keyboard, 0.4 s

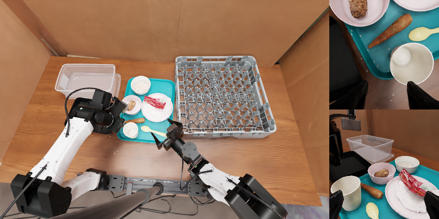R -11 696 211, -66 11 74, 75 2 67, 93. L -215 719 242, 18 96 20, 85 -5 -52, 46. Camera 872, 0 92 40, 100 -1 0

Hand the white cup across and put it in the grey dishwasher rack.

R> a14 f4 s3 q2 L> d8 f11 w4 k8 e3 j3 x3
